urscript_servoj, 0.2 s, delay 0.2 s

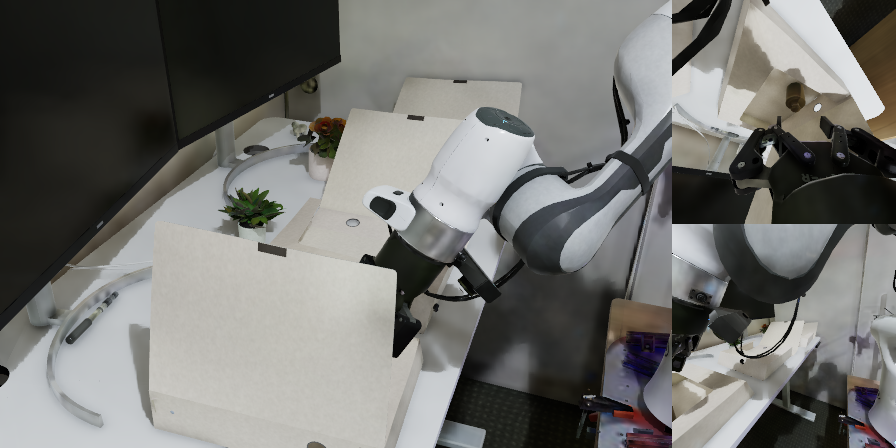R joints 27 -6 13 -133 -9 158 9, 476 390 142, 42 26 -87, -62 78 -7, 70. Camera 242 1088 745, 30 -81 -50, -94 -35 1
servoj([0.4654, -0.0993, 0.2247, -2.3255, -0.1583, 2.7542, 0.1553])
rq_move(53)

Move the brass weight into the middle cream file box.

servoj([0.4760, 0.0120, 0.2049, -2.1287, 0.0115, 2.5096, -0.0380])
